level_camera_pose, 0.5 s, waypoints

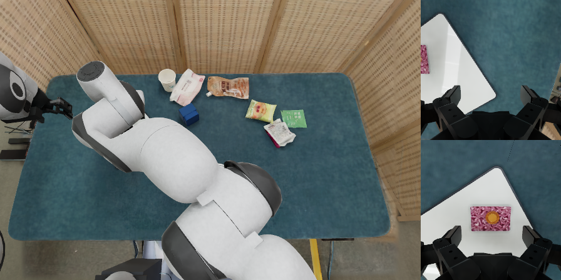R -282 784 353, 0 100 0, 17 0 -99, 85. L -507 692 341, 0 100 -1, -99 -1 -16, 85. Camera 882, 1 93 36, 100 -1 0
R429696338500600500517500401085 L373673335500600499401499484085

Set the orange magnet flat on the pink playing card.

R437687338500600499517499401085
